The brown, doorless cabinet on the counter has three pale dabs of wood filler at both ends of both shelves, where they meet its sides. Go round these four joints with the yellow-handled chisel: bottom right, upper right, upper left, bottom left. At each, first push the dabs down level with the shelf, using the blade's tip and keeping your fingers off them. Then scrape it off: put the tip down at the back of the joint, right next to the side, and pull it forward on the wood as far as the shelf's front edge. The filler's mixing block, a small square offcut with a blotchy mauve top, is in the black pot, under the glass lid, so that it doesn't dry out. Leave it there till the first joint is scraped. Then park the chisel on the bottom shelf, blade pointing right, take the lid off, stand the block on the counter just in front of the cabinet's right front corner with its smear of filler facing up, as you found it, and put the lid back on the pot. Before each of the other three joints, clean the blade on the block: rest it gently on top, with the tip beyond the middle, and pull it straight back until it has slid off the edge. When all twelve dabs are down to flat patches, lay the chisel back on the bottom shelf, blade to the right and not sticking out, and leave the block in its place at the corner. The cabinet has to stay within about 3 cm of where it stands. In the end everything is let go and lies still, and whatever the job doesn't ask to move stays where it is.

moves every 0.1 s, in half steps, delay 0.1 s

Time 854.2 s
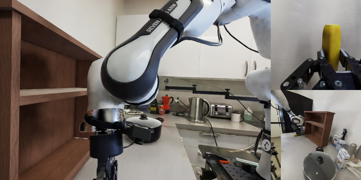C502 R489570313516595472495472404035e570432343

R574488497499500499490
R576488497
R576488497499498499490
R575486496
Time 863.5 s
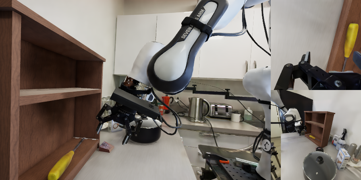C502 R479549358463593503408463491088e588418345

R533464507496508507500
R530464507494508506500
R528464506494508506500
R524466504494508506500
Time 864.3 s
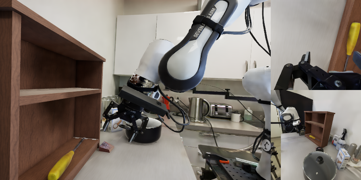C502 R483547359463593504407463492088e593416346

R508474503493506507500
R508476503494506506500
R507482504496506504500
R506490503
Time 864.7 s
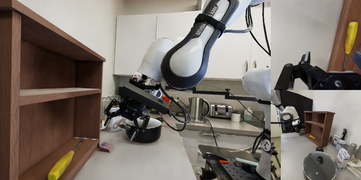C502 R484544359461592502408461494088e594415348

hold
hold
R496504499
R494504500
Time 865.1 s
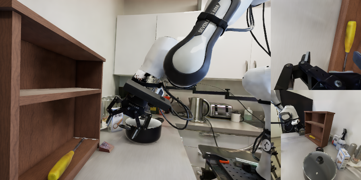C502 R485543359460592501408460496088e596414349

R493504504
R494504506
R494504506
R493504504
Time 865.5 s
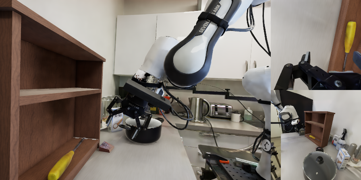C502 R485543359460592502409460496088e596414349

R494504503
R493502501
R494502500
R494500500
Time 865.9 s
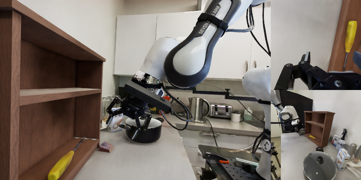C502 R485543359460592502408460496088e596414348

R496498499
hold
hold
hold
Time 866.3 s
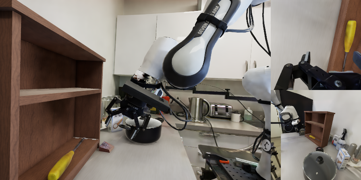C502 R484543359460591503409460496088e595414348

hold
hold
hold
hold
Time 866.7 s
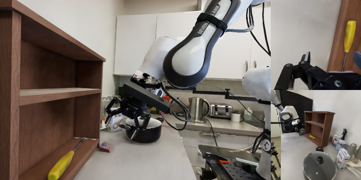C502 R484543359460591503409460496088e595414348

hold
hold
hold
hold
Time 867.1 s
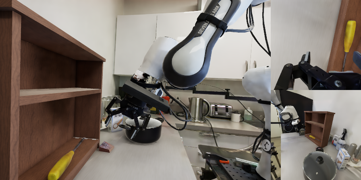C502 R484543359460591503409460496088e595414348

hold
hold
hold
hold
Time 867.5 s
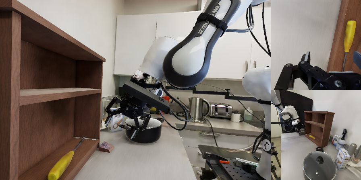C502 R484543359460591503409460496088e595414348

done
